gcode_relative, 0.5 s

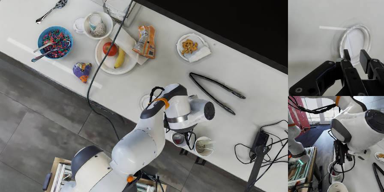R 457 -181 69, 6 51 -86, 8 85 51, 24. Camera 230 -147 1392, 19 4 -98, 23 -97 1

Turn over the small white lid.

G91 G1 X0.2 Y1.0 Z-1.8 A0.0 B0.0 C0.0 S24.3
